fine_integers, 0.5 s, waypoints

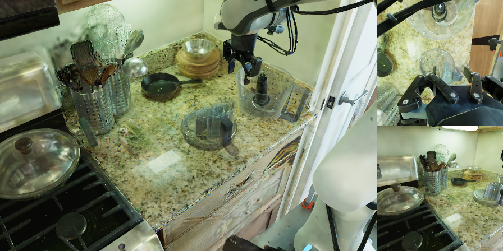R 465 -119 231, 4 -3 -100, -100 1 -4, 70. Camera -137 531 797, 60 -45 -66, -60 -80 0
46507,-11937,23055,-22081,22235,-862,6975

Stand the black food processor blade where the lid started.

48965,-24299,21447,-25478,20178,-2465,7011
